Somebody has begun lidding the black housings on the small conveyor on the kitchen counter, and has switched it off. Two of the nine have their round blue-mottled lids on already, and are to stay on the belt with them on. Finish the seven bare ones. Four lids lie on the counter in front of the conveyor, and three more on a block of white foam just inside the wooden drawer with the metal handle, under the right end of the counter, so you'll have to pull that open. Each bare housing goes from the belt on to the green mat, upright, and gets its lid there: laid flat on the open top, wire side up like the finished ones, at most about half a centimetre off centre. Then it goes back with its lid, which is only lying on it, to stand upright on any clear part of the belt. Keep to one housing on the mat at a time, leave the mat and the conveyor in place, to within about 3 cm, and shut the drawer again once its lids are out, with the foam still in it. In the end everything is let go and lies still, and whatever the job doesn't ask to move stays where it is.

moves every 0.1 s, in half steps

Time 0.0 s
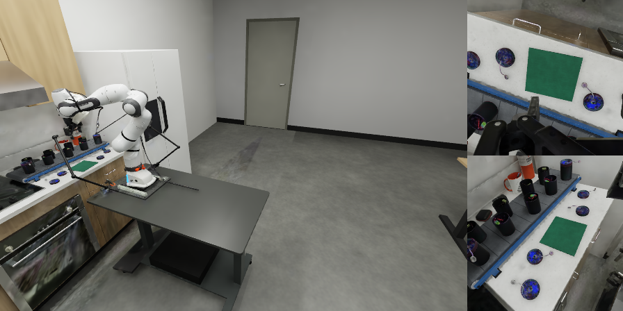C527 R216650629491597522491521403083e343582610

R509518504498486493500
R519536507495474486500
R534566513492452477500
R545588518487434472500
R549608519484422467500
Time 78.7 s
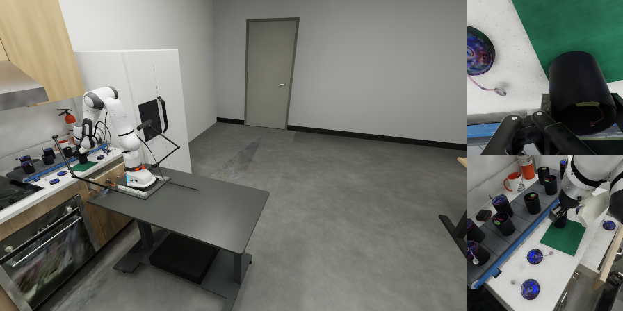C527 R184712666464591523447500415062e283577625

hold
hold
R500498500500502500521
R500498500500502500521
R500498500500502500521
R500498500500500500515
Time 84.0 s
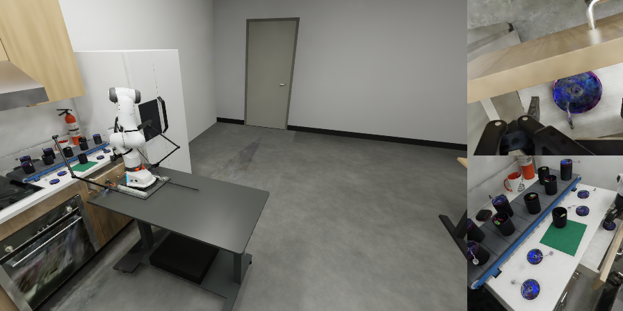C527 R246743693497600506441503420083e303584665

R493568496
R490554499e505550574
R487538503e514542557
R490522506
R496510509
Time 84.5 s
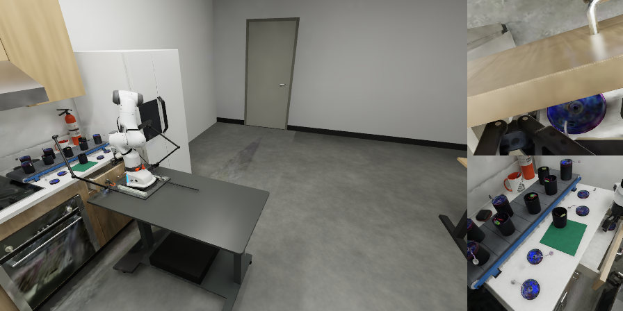C527 R245751691495600503440500420083e302591675

R499502510
R502498509
R502496509501502498460
R502496507501502498460
R503498505501502498460
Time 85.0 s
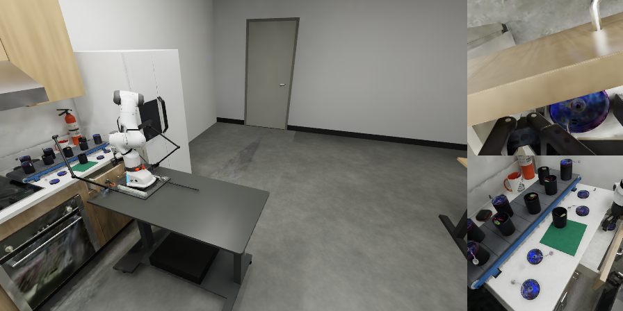C527 R245752692496600503440500420066e303592676

R501498502501500498460
R500500500500500500460e513504506
R498500499500500500460e513504506
R501486498498498499460
R505474497499496498490
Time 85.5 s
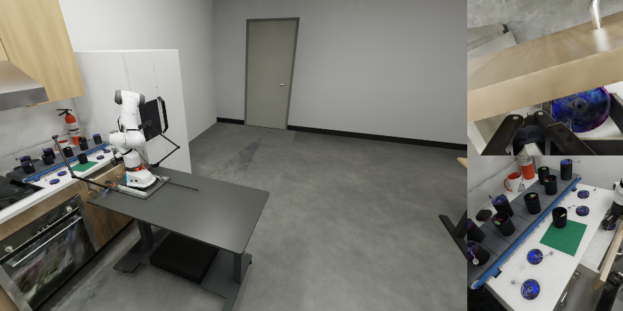C527 R244751693496600503440500420061e305592676

R505464495498492493490
R511458490497486489490
R516452488498480483490
R518448486497476479490
R518446486496470474490
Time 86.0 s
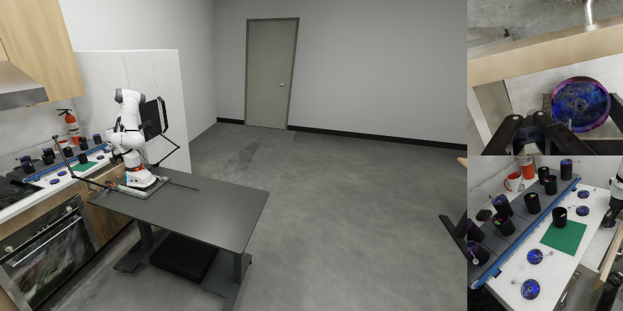C527 R243744692503600499447501415061e307588672

R519446484493466471490
R523444483488462466490
R523442485485458463490
R525442484482460460490
R528442480478462459490e489498495
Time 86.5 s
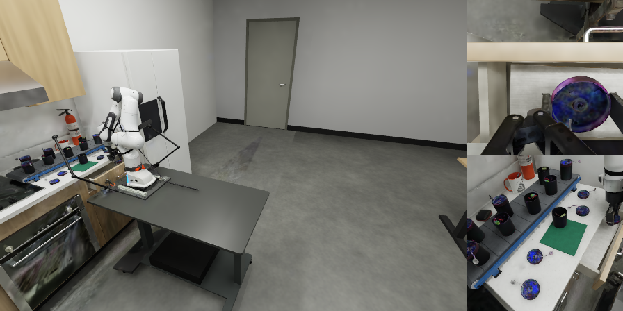C527 R246735688526596494469503405061e306584665

R547442465474478458490e491498496
R557442447470492457490
R565450434476514465490
R568456429484532473490
R544454443495536488490
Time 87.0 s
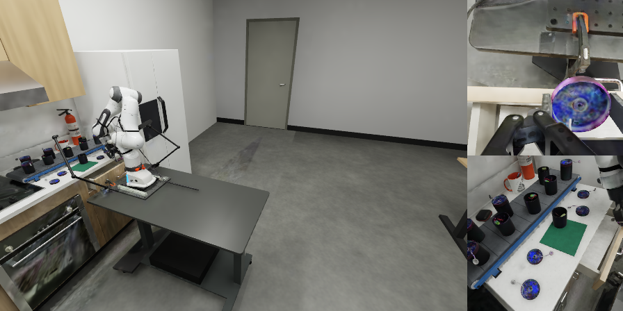C527 R255725679546587480466496406061e306583662

R525450461502536499490
R498444483509526506490e511460404
R480446497510516511490e535476439
R438438500510510523490
R400424496507510537490
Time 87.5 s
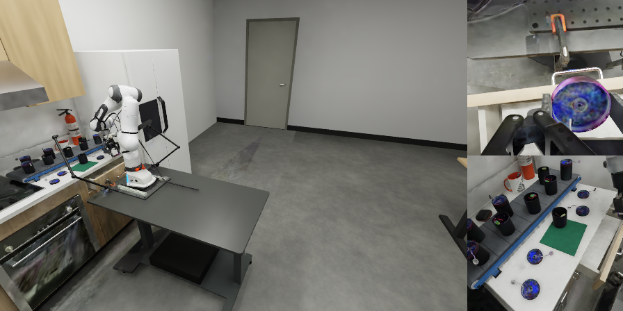C527 R249712678536591480455498411061e311578651

R361424486509508544490
R342430481512506547490
R333452466518502542490
R329470457522498535490
R328484453524494527490e400478449
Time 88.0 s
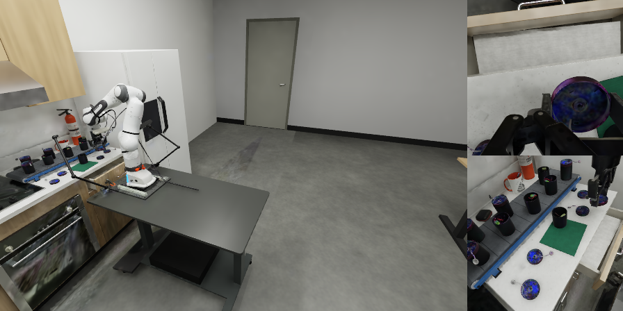C527 R218698674507599489455493411061e316579652

R328492454525492521490e368474422
R345506461523492516490
R359516469522490512490
R392530480519490507490
R415538492515490504490
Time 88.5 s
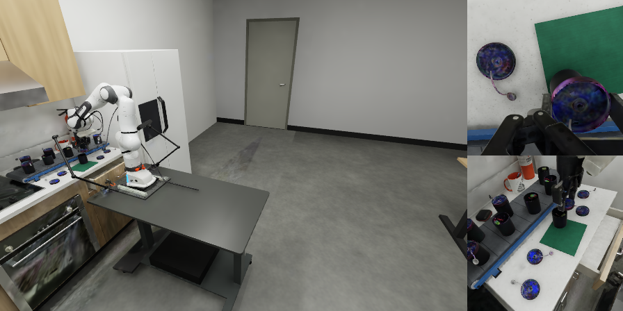C527 R191696663495600496460495409061e298576641

R448544507515492500490
R468546518513494497490
R484536523513496497490
R492526523511498499490
R493518517508498500490
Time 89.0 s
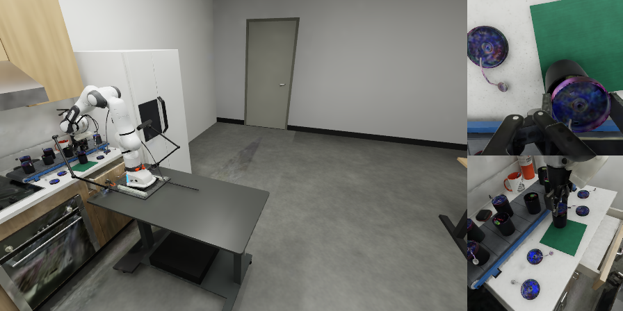C527 R187701663496600501462499408061e286576627

R495512511
R496510509
R496510507
R498510508
R500508506
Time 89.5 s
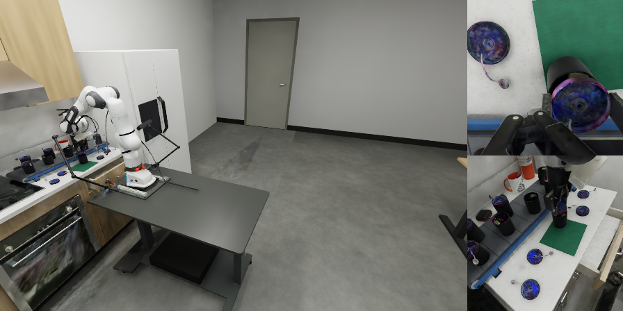C527 R186702664495600502463500407061e285577626

R501506502
R502504501
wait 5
R503500497
R501500496
hold
hold
hold
R503506497
R505514497
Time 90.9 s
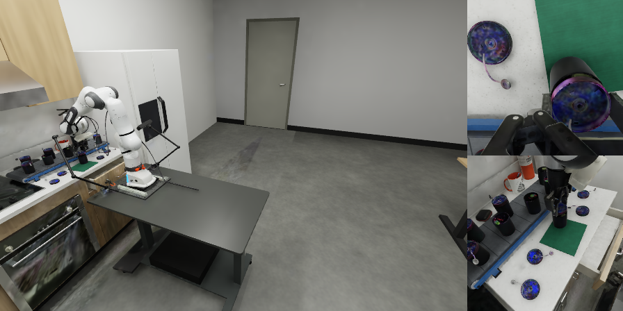C527 R186703665496600503463501407061e284577624

R504514499
R502510501
R499506502
R499504504
R499504504
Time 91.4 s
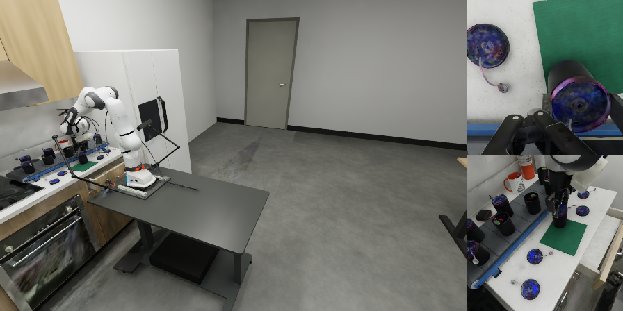C527 R187704664495600502463500407061e284577624

R499504504
R498504506
R498502506
R498502506
R499500504
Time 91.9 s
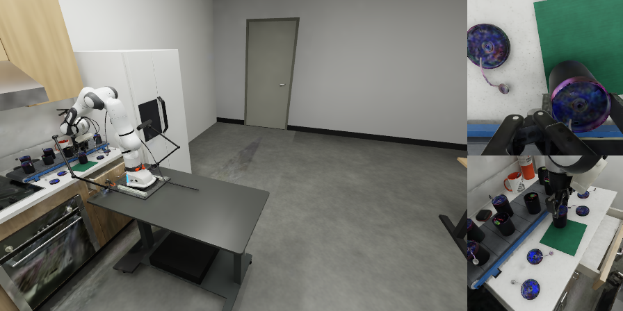C527 R187705665495600502463500407061e283577624

R498498501
R498496501
R498496501
R498496501
R498496499
hold
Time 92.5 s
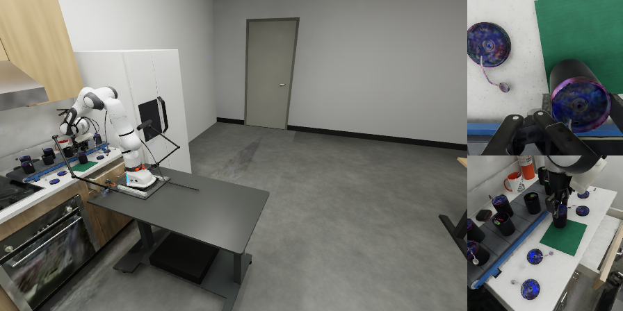C527 R187705665495600503463501407061e283577623

hold
hold
hold
R502500501500500500516
R502500499500500500516
R498508501506500516516
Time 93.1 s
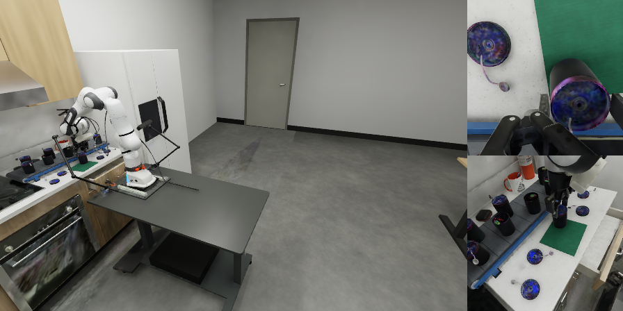C527 R186705665495600503463501407065e283577623

R493518502512500532511
R497528497517500546500
R502536484515500552500
R507534475509500546500
R514532477507500535500
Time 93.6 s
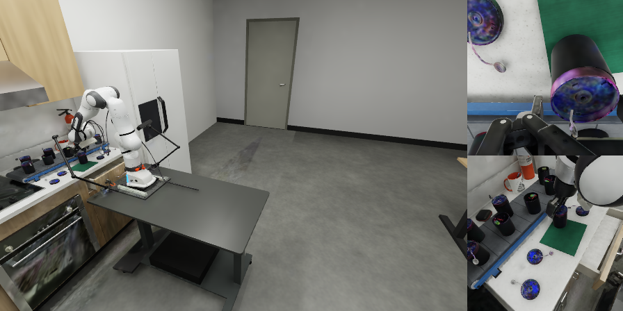C527 R182708666467593514462501408076e285577626

R520528489507500520500
R515514500506498510500
R509506504505498505500
R505500503
R506500502501500502460
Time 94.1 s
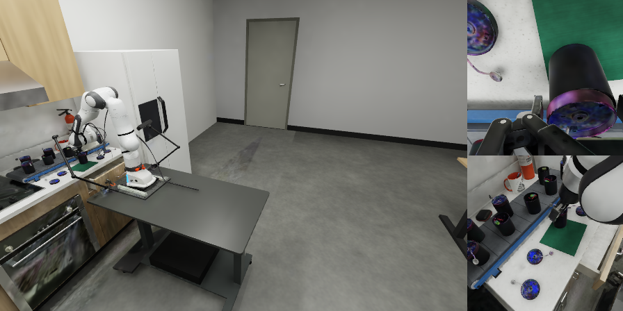C527 R183710666462591516462501407075e283577625

R506502500501500502460
R507502498499500502460
R505502497500500500460
R505502497500500500460
R505502497500500500460
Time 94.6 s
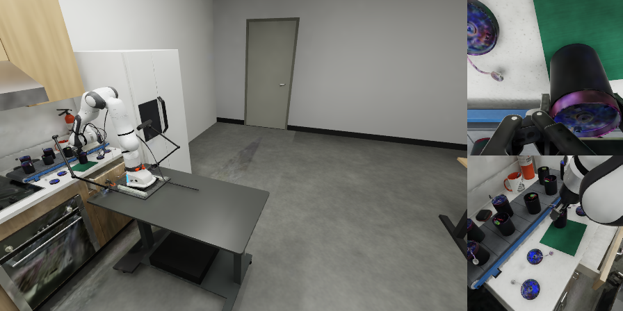C527 R184710666461590517462501408062e283577625

R505500497500500500460
R505496497
R505492497
R502490499
R499486498
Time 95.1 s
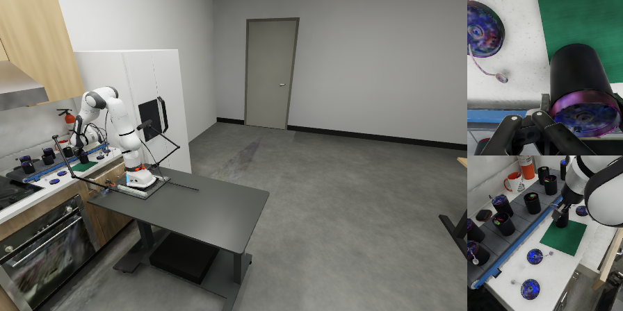C527 R185710666461590518462502407062e284577624

R495484497
R493480496496502499490
R493480496
R490476497
R489474501498504499490
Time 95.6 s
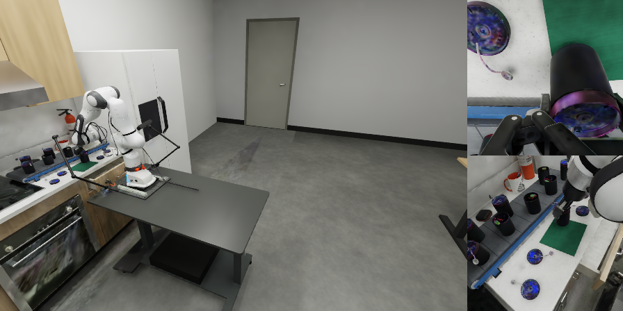C527 R186707667461590518462502408062e287576623

R490466508499506498490
R492458516501508496490
R488422544508512492490
R480388569513518489490
R449354582515514490490e511508404
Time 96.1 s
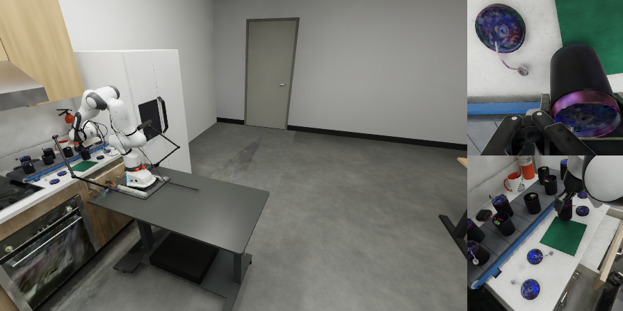C527 R188703671466592519456503410062e289576618

R423334579515508490490
R403344563510502494490
R394360555505500497490
R395390547502498501490
R394410542
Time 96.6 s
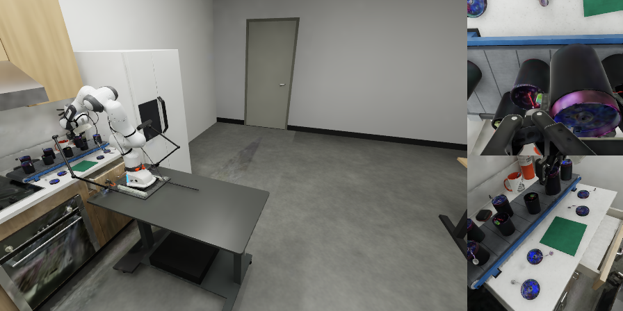C527 R172679683470592526456511411062e287577614

R405444531495498503490
R415462525493498504490
R413480531494498507490
R406496535
R391536546499496504490
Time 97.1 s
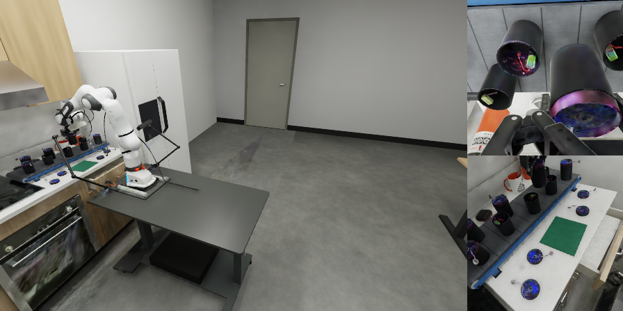C527 R158676687464591521458504409062e278579622

R380576555499496504490
R388606555498494501490
R398620556498492501490
R421598541499494502490
R439568527
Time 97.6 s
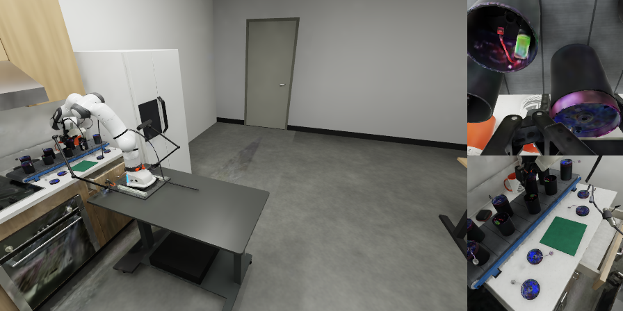C527 R145693695462591517461501408062e258591622

R455536513e459534520
R464516505e477520517
R470508503
R476506504
R478506505
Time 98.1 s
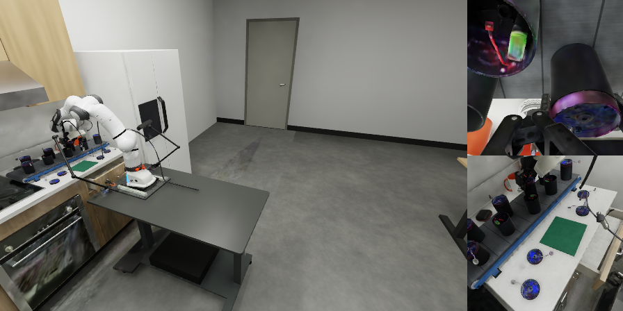C527 R142697696462591517461501408062e254594623

R479506503
R479506503
R481506503
R479506503
R482506504
R487506503
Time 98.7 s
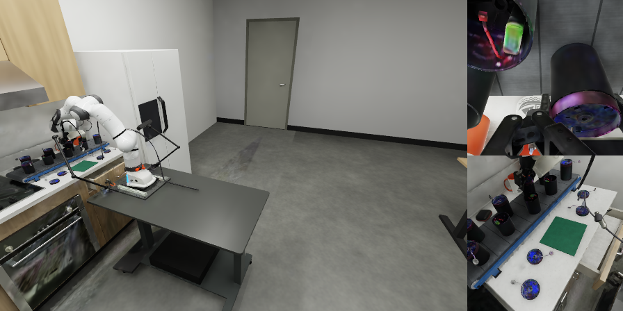C527 R140697696461590516462500408062e254594624

R493506502
R498506501
R502506501
R504506501
R504506501
R504506501
R504506501
R504506501
R504506501
R504506501
R504506501
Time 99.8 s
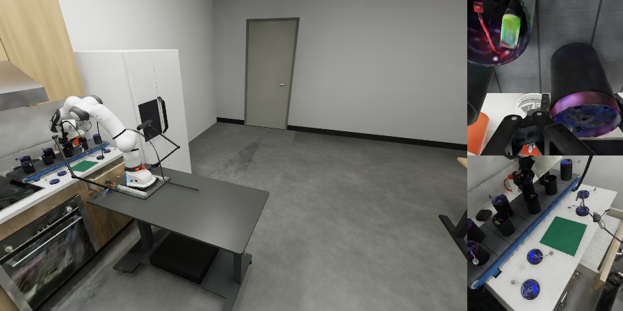C527 R139697696460590517462500408062e253595624

R504506501501498498520
R504506501501498498520
R504506501501500498520
R502502499501500498515
R508468492499500502506
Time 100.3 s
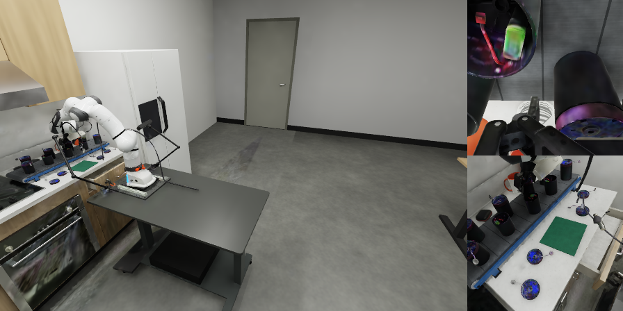C527 R140700697462591517462502407083e252596624

R516436488
R531404483
R549380478
R565368497
R576366518493502496500
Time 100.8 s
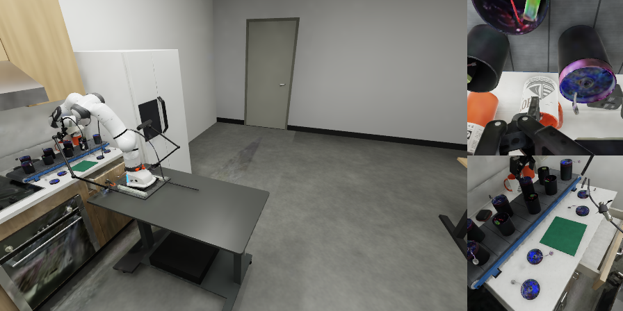C527 R141683699460589520463504407083e259590623

R576392541491502496500
R573420554493502496500
R567478567495500497500
R564526579
R560564578e491508541
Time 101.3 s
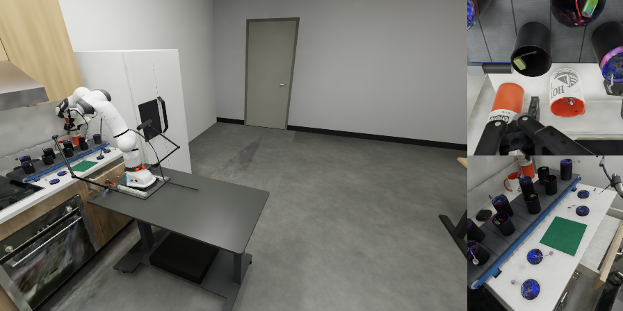C527 R152674713460590518462502407083e266586629

R552584570e481516540
R537570557
R522548549
R507520527
R497500512
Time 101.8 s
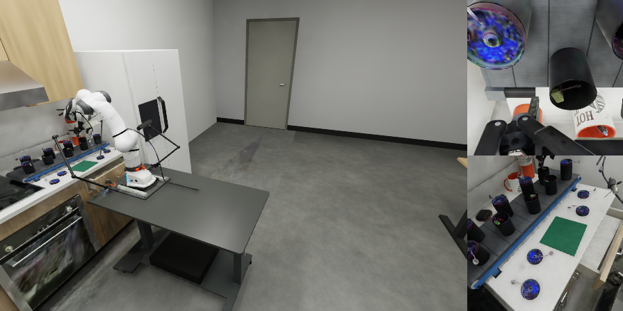C527 R159686724463591516462501407083e262589634

R493490502
R492488498
R496490499
R498492499
R500492500
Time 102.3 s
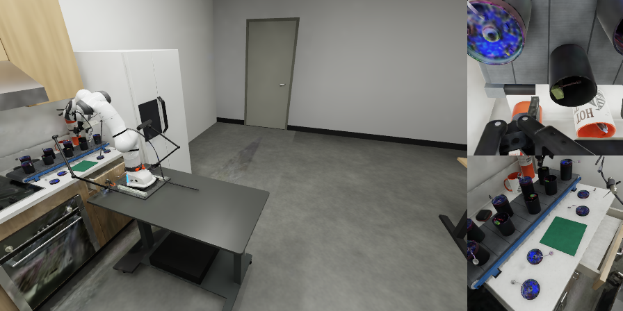C527 R158685724462591517463501407083e262589635

R501494498
R501496498
R501496496
R503496497
R503496497
R503498497
R503498497
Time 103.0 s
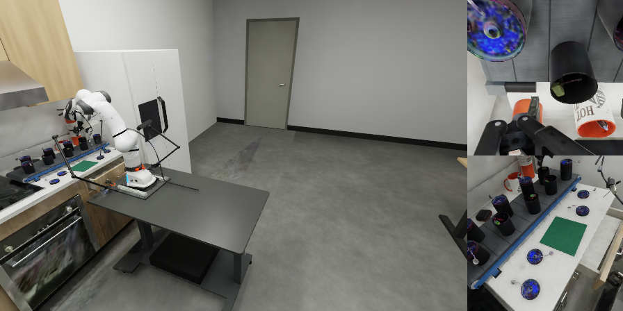C527 R158684724461590517463501407083e262589635

R503500497
R503502497
R503502497
R505504497
R493528502
R481552508
R474570514
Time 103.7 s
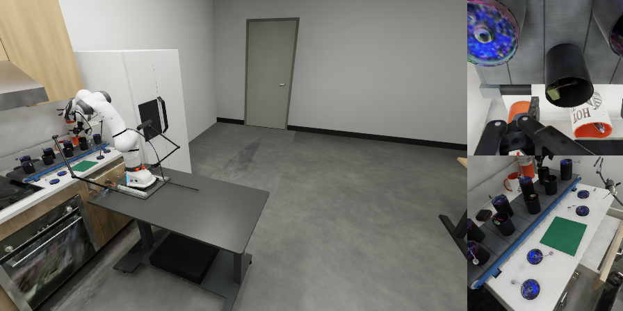C527 R157687723460590515463499407083e261589635

R467584524
R466574528
R465558530
R470536527
R475518524
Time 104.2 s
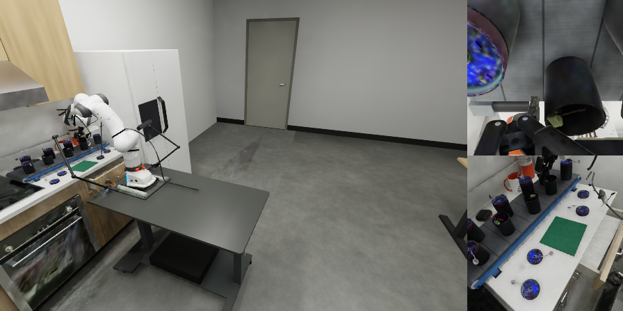C527 R155698724461591515463500407083e255594637

R480508522
R483504518
R483506516502502501460
R486508515502502501460
R488508513502502499460
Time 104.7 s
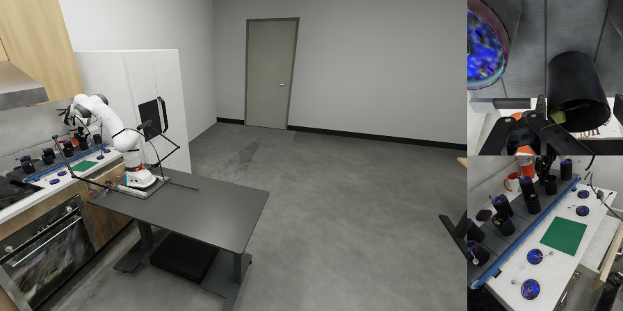C527 R153698725461590516463500407066e254595637

R491508510502500499460
R495506505501500498460
R497506503501500498460
R504478501501502498460
R508452500
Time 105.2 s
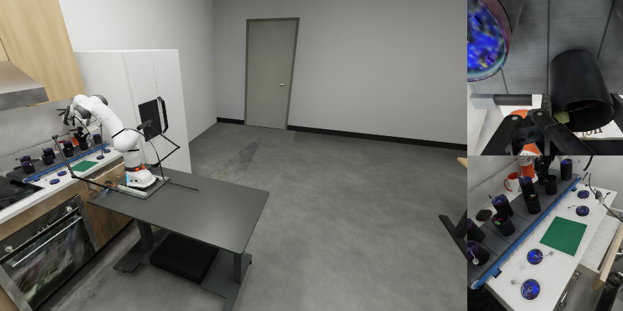C527 R152697726460590517463501407062e253596637

R519406491505502497490
R531368477507502496490
R543358447507502496490
R554366421503500497490
R573412379499500496490e643404468
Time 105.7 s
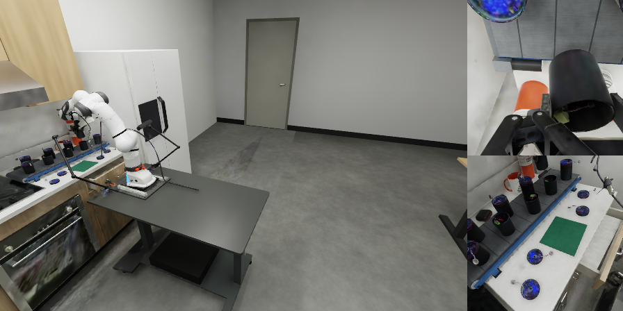C527 R152676725462589526462511408062e261589632

R588452347497500497490e666406484
R593492328492498498490
R592518317489496501490
R585526334484494504490
R578524355482494506490
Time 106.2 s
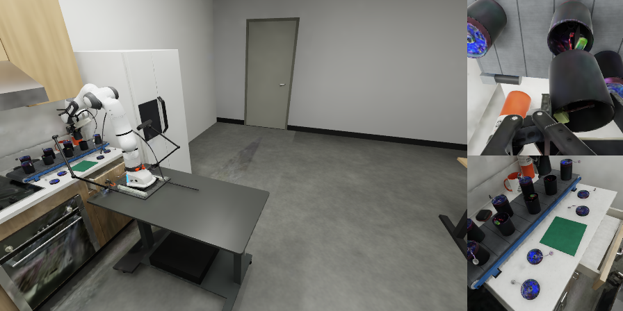C527 R161673703465589529462515409062e280578629

R583528350476494506490
R589532335472492505490
R593558330469492506490
R592582332469492506490
R588612364480496507490
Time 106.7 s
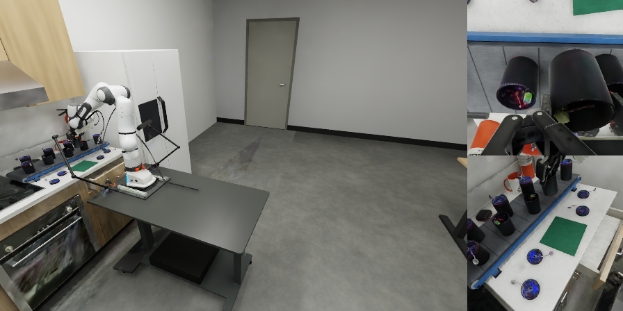C527 R173680680464592518463504407062e298575637

R581634391488498507490
R566632422497500505490
R552622445501502504490
R533600461
R523586469504502501490
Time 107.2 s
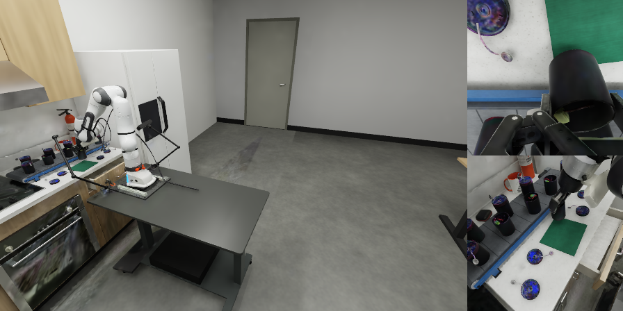C527 R183703668461591517462501408062e292575633

R513562473
R509544473
R509530475
R511522480
R514512485
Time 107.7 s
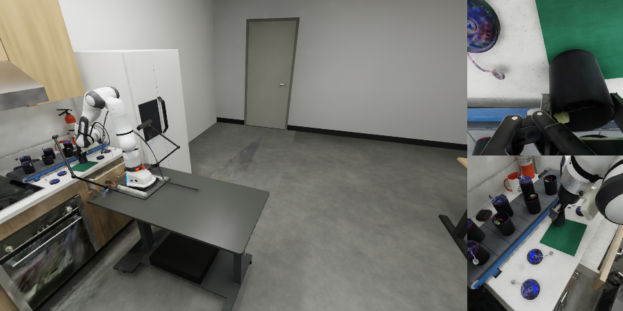C527 R182710667462590519460502408062e283577628

R516508486
R517508484
R517508484
R517508484
R517508482
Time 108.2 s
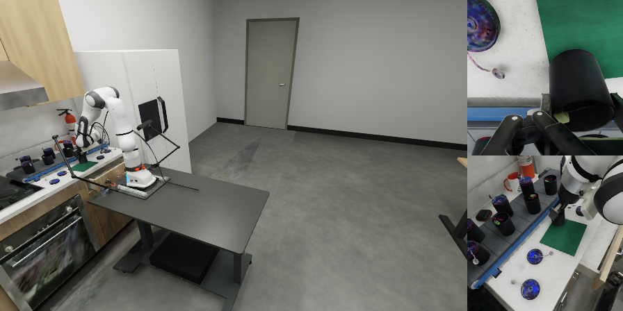C527 R182710667461590519461502408062e283577628

R517508482
R517508484
R517508484
R515508483
R514506485
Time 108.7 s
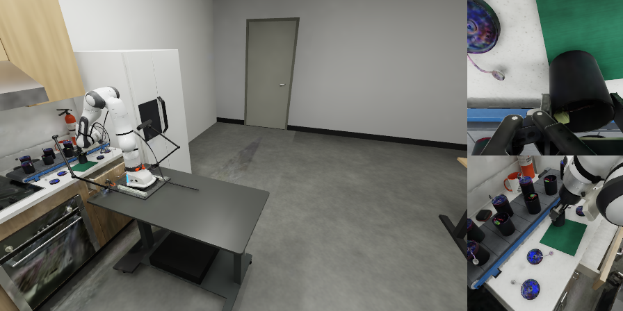C527 R183711667460590518461502408062e283577629

R512506487
R509506488
R507506489
R506506491
R506506493
R506506493
R506506493
R506506493
R506506493
R506506493
R506506493
R506506493
R506506493
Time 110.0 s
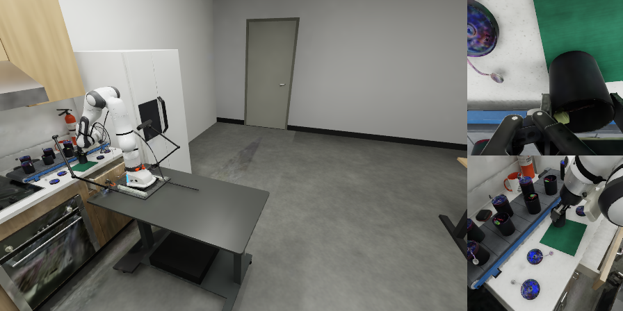C527 R184711666460590518462501408062e284577629

R506506493499500498521
R506506493499500498521
R506506493499500498521
R499498498498500499515
R489482510499502502507
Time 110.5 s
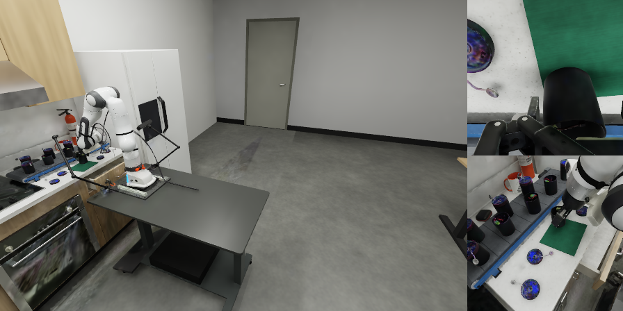C527 R186714663462591516463501407083e284577629

R488474513
R492472514
R496470509
R497472505500502500500
R499474504
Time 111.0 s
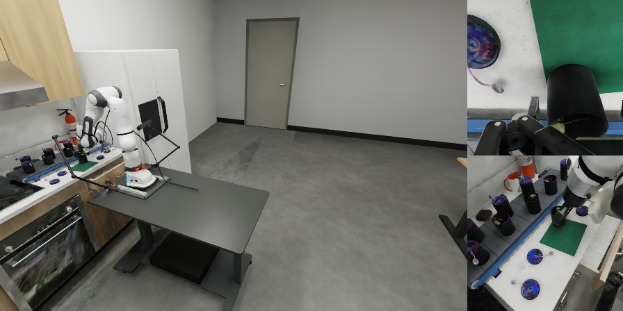C527 R187711664463591516463502407083e287576630

R507488506502506492500
R515500506506508487500
R529524493510510478500
R541544480514510471500
R556530451516510469500
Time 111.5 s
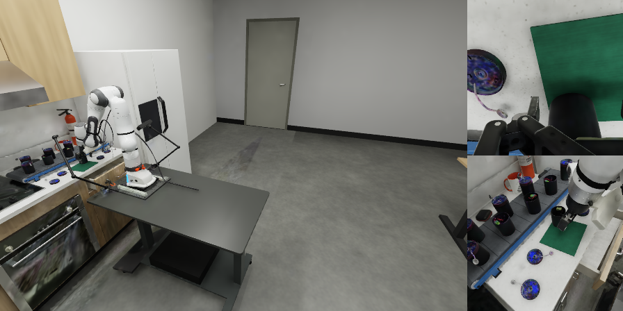C527 R194716661474595519461508408083e289576632

R565510428518508472500
R575488406517504475482
R584474392511502480482
R598472387507502483468
R606476389504500485478
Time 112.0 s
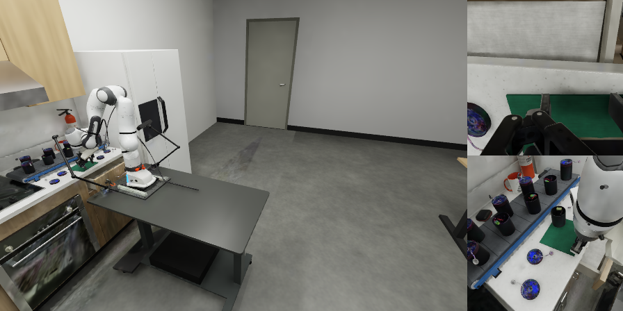C527 R212719641496596529464525410057e298574634

R619492395502500486467
R629506396500500485477
R631526402500502485460
R628540408500504485464
R603556424503506488466
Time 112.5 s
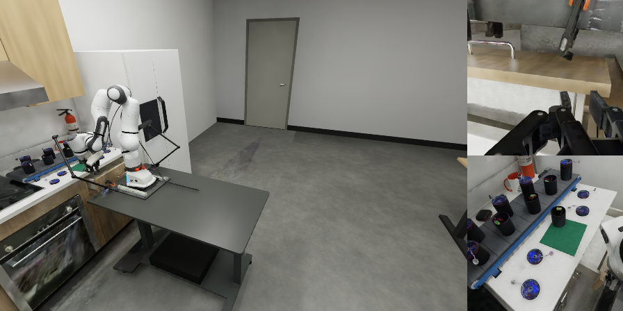C527 R238724622507595529470530409019e306574637

R580570440509508490475
R537580468510508494485
R503590490509506498494
R474574505509506506500
R457554513509506513500
